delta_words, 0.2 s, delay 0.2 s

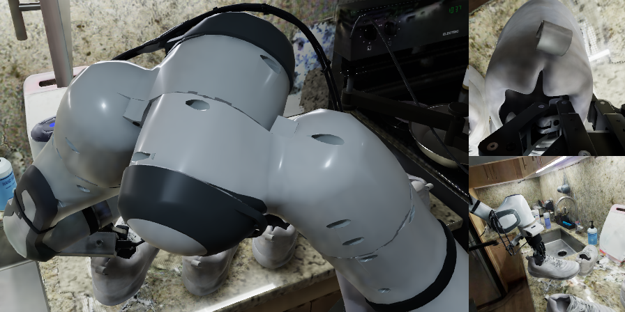R -256 756 755, 2 98 20, -100 1 4, 19. Camera 883, 0 57 82, 100 0 0

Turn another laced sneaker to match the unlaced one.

R left 5 down 57 away 13 tipaway 1 cw 3 close 19
